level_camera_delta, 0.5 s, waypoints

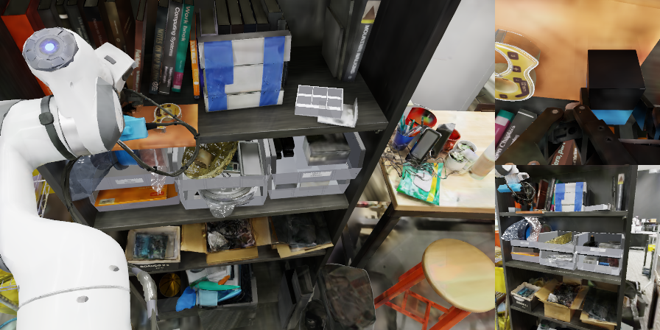R -300 511 574, -11 83 54, -98 0 -20, 46. Camera 1053, 1 77 63, 100 -1 0

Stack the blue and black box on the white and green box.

R501504495502498500454
